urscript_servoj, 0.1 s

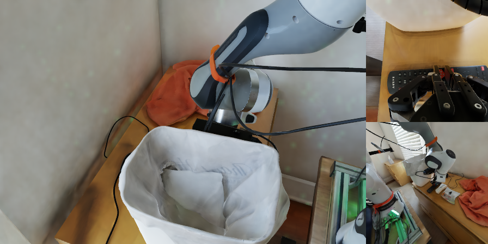R joints 1 13 -15 -143 48 135 31, 413 -22 45, -3 50 -87, 100 6 0, 18. Camera 289 441 744, 29 -64 -71, -91 -41 0
servoj([0.0133, 0.2351, -0.2600, -2.4952, 0.8349, 2.3534, 0.5443])
rq_move(203)

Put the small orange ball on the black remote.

servoj([0.0019, 0.2357, -0.2675, -2.4870, 0.8290, 2.3295, 0.5342])
rq_move(254)
